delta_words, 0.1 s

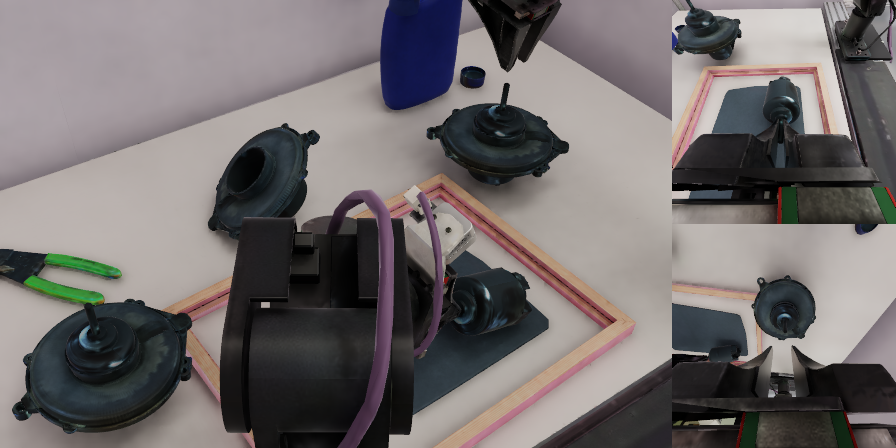R 222 503 858, -17 97 18, 74 0 68, 31. L 124 624 548, 79 26 56, 57 3 -82, 8. Camera 705, 0 68 73, 100 0 0

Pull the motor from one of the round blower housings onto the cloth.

R right 1 down 5 near 1 tipnear 1 tipright 1 close 1 L left 6 down 34 near 21 tipnear 5 tipleft 3 close 8
